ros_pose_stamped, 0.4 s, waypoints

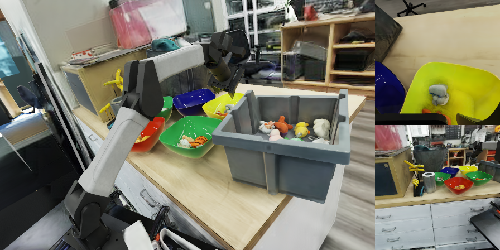R 615 -109 130, 73 6 -68, -17 -95 -27, 62. Camera -103 -418 437, 71 52 -46, 48 -85 -22
pose: {position: {x: 0.6148, y: -0.1091, z: 0.1300}, orientation: {x: -0.908, y: 0.134, z: -0.387, w: 0.090}}
gripper: {position: 0.0621}

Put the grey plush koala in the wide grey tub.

pose: {position: {x: 0.6512, y: -0.1012, z: 0.0499}, orientation: {x: -0.901, y: -0.037, z: -0.418, w: 0.109}}
